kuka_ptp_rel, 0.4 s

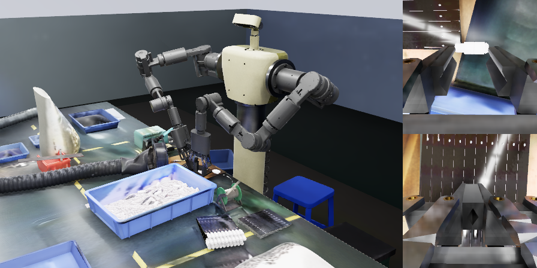R joints -14 68 -19 -97 88 49 -38, 253 -146 32, -13 36 -92, 94 35 1, 0. L joints -120 -114 165 -84 -28 107 77, 286 -15 64, -5 -11 -99, -29 95 -9, 34. Camera 1243 1419 878, -52 -78 -34, -83 56 0

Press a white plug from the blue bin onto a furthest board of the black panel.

L: PTP_REL {A1 2.70, A2 -0.42, A3 -1.61, A4 0.54, A5 3.49, A6 0.57, A7 2.57}
L: GRIP(30.9)
